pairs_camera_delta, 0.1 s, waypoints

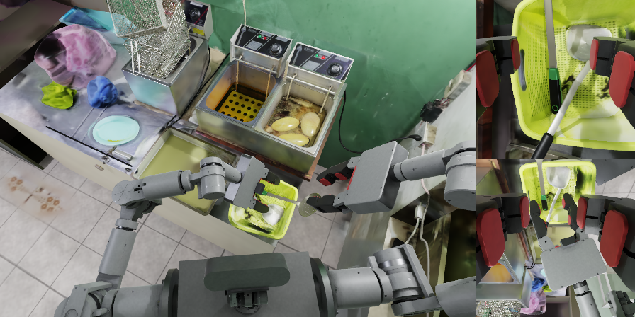R 263 108 889, -36 26 90, -47 78 -41, 75. L 132 153 1157, 47 31 83, -43 90 -10, 106. Camera 1239, -2 -47 -88

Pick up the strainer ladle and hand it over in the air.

R: position x=+0 y=+0 z=+0 rotation rx=+0.3 ry=+0.2 rz=-0.3 grip=-7 | L: position x=+0 y=+0 z=+1 rotation rx=+0.0 ry=+0.0 rz=-0.1 grip=+1
